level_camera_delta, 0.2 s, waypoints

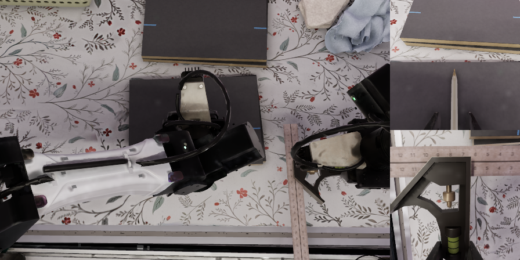R 235 777 180, -23 97 0, -3 -1 100, 26. L -11 815 287, -2 67 74, 100 0 2, 25. Camera 875, -1 95 30, 100 1 0

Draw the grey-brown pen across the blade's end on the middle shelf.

R500500500500500500474 L501514500500500499499
